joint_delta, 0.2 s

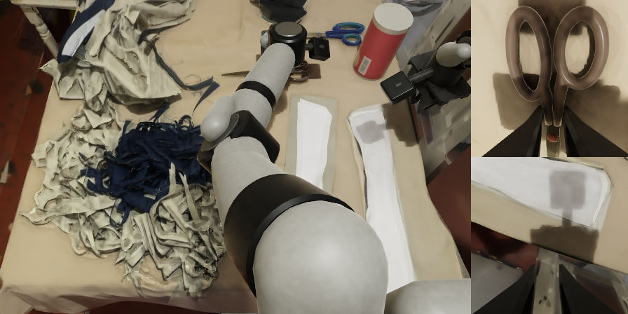R joints -63 51 -70 -107 -11 27 -71, 440 -164 123, 0 0 -100, 95 31 0, 21. L joints -42 5 -38 -54 -44 25 -61, 621 88 17, 25 -5 -97, -97 -1 -25, 19. Camera 7 222 755, 46 -4 -89, -4 -100 2

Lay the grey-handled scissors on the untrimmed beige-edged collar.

R500500500500500500500502 L480554458406539558471496
